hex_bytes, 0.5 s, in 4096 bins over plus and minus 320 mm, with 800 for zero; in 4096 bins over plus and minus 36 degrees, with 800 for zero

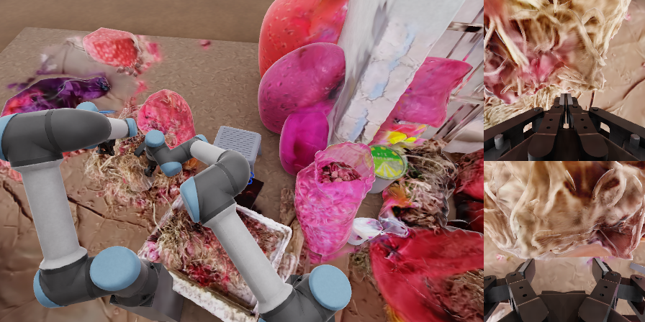R -394 1160 745, -23 97 11, 43 0 90, 70. L -611 1121 812, 0 100 -3, -32 -3 -95, 1. Camera 1630, 2 82 57, 100 -3 0

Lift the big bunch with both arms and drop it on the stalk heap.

83782B8AA7988177E52BF79E7CF88585F7E57FDFFF
